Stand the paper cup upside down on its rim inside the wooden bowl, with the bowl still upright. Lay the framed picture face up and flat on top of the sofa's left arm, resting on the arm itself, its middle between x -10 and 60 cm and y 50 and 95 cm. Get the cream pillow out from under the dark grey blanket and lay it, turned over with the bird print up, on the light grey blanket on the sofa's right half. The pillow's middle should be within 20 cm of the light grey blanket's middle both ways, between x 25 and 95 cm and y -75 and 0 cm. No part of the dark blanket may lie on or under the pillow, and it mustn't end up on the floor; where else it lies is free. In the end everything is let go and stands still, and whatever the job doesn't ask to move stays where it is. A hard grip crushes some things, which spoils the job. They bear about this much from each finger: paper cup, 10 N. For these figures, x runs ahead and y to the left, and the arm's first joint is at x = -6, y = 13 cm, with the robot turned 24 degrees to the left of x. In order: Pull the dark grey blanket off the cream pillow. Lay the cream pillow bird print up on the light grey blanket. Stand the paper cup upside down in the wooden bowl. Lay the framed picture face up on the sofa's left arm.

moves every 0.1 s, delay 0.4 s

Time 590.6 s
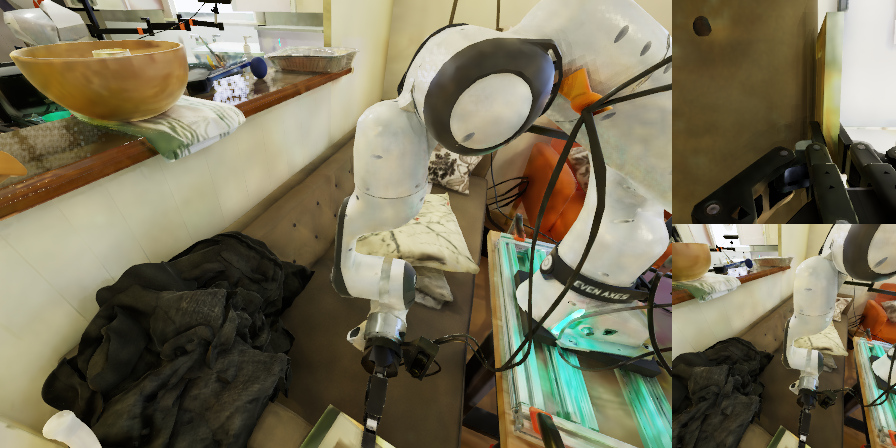C539 R515641276473505404499400495012e537518338

R501502500
R501502500
R501502500
R501502500
R501502500
R501502500
R501502500502500499524
R501502500502500499524
R501501500501500499523
R500498499500500499513
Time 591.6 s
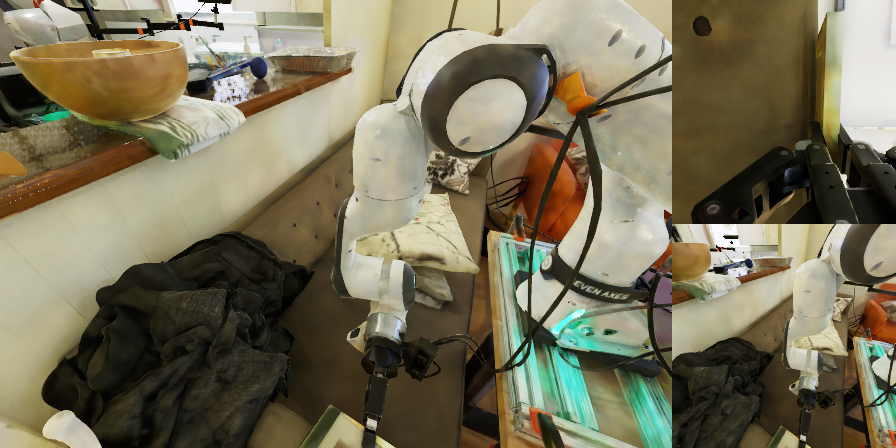C539 R515642276473504404499400496012e537519338

R500497499
R500497499
R499497499
R499497500
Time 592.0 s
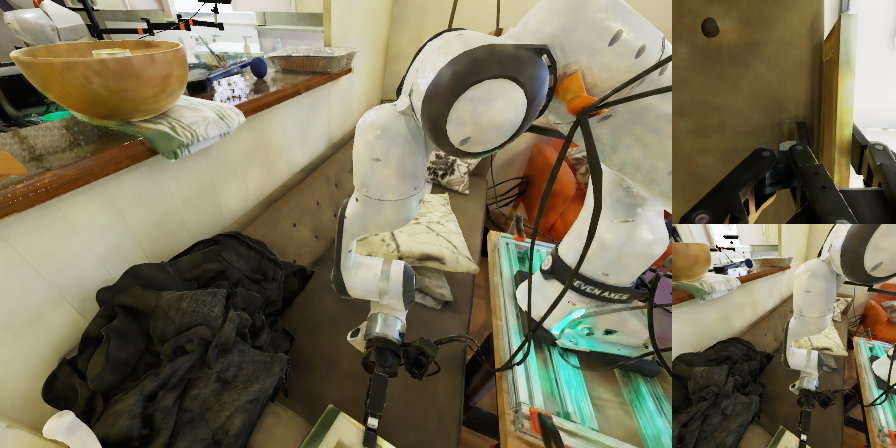C539 R516643276473506404499400495034e537519338

R499497500
R499497500
R499497500
R499497500
R502496513
R506496526
R509493538501501500500
R511489544502501499500
R510476543506503498500
R509463540509504497500
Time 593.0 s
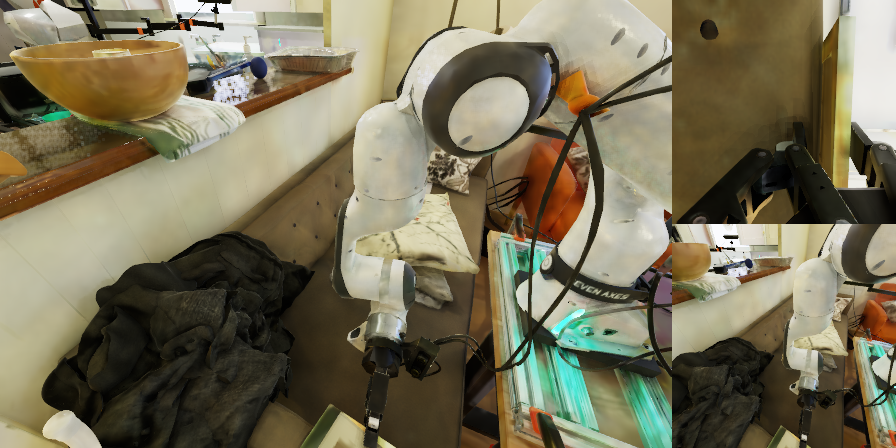C539 R516642277474506404499400494035e537518338

R507449535514505495500
R507441532519505493500
R508435530522505492500
R509431528523506492500
